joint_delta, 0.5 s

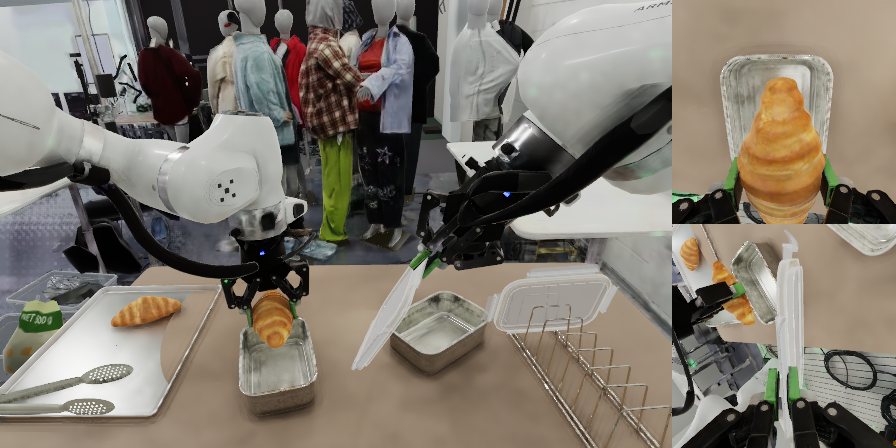R joints 19 -41 6 -148 44 123 24, 336 -130 273, 10 63 -77, -29 -73 -63, 6. L joints -23 -5 -13 -127 -1 122 -48, 414 109 130, -1 0 -100, 23 -97 0, 62. Camera -145 -41 554, 91 5 -41, 3 -100 -5

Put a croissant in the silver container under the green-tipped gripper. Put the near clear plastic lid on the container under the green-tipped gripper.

R500500500500500500500494 L499531499463509567492460
